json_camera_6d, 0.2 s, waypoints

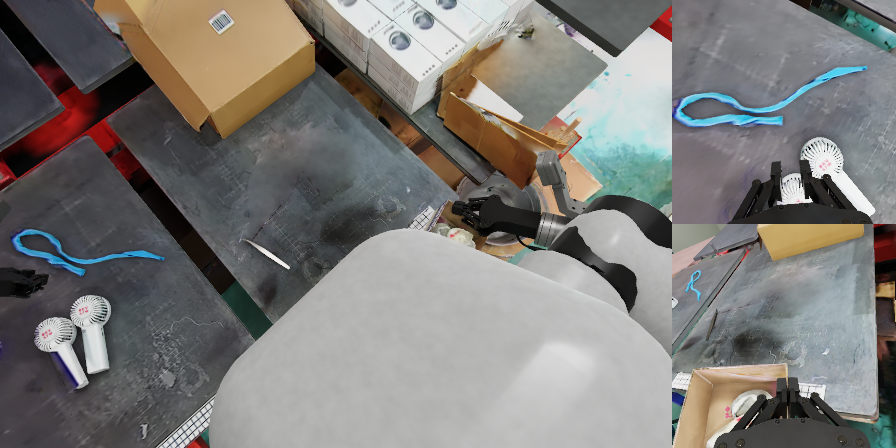R 219 -30 777, -89 -24 40, 45 -64 62, 2. L -492 87 701, 10 0 99, 95 28 -10, 18. Camera 816, 0 -33 -95
{"right": {"position": [0.219, -0.030, 0.777], "rotation": [-0.106, -0.725, -0.680, 0.452, -0.644, 0.617], "gripper": 0.002}, "left": {"position": [-0.492, 0.087, 0.701], "rotation": [0.282, -0.959, -0.028, 0.954, 0.284, -0.098], "gripper": 0.018}}

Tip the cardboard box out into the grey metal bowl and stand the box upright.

{"right": {"position": [0.274, -0.013, 0.813], "rotation": [-0.112, -0.738, -0.666, 0.599, -0.584, 0.548], "gripper": 0.000}, "left": {"position": [-0.492, 0.087, 0.701], "rotation": [0.282, -0.959, -0.028, 0.954, 0.284, -0.099], "gripper": 0.019}}
